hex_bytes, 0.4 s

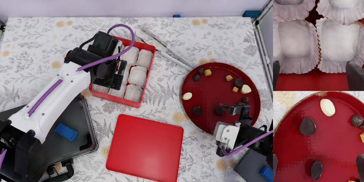R 259 621 133, -64 57 52, 20 -53 83, 88. L -102 685 285, 10 93 34, 96 0 -27, 71. Camera 755, 1 94 34, 100 -1 0

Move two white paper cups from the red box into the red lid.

8008008008008008000008077F17FE800800800322
